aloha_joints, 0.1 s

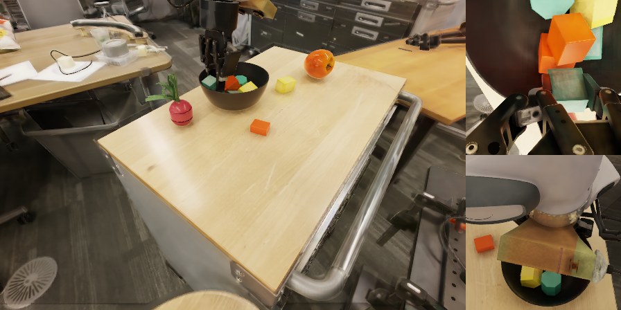R joints -13 35 16 -87 0 122 -72, 704 37 63, 2 15 -99, -96 28 2, 37. Camera 359 392 313, 46 -54 -70, -78 -63 -2
[-0.220, 0.603, 0.279, -1.525, -0.005, 2.126, -1.264, 0.43]

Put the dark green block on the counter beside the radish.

[-0.219, 0.605, 0.279, -1.517, -0.004, 2.119, -1.263, 0.00]
